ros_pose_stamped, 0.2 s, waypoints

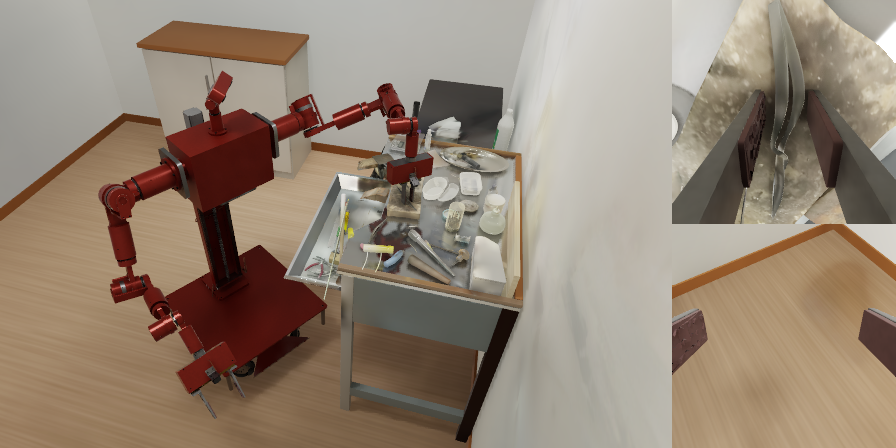R 611 -405 -232, 75 0 -66, 0 -100 1, 94. L 512 481 43, 7 -3 -100, -32 -95 0, 26. Base. Head 47 37. Camera 1384 -649 1142, -56 50 -66, 66 75 0
right_pose: {position: {x: 0.6112, y: -0.4048, z: -0.2324}, orientation: {x: 0.911, y: 0.002, z: 0.413, w: 0.002}}
right_gripper: {position: 0.0939}
left_pose: {position: {x: 0.5118, y: 0.4810, z: 0.0430}, orientation: {x: 0.986, y: -0.163, z: 0.034, w: 0.007}}
left_gripper: {position: 0.0257}
base: {forward: 0.0000, left: 0.0000, turn_left: 0.000}
head: {pan: 0.820, tilt: 0.645}

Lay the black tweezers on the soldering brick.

right_pose: {position: {x: 0.6113, y: -0.4047, z: -0.2324}, orientation: {x: 0.911, y: 0.002, z: 0.413, w: 0.002}}
left_gripper: {position: 0.0337}
head: {pan: 0.818, tilt: 0.645}
